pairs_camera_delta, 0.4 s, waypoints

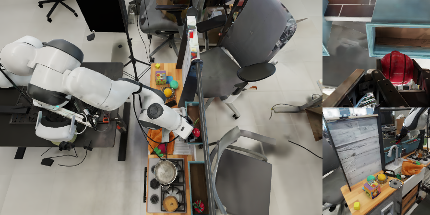R 179 138 890, 60 36 71, 2 -90 44, 47. Camera 1096, 0 -40 -92

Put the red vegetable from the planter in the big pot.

position x=-93 y=+129 z=-1 rotation rx=+2.6 ry=-19.3 rz=+14.1 grip=-40
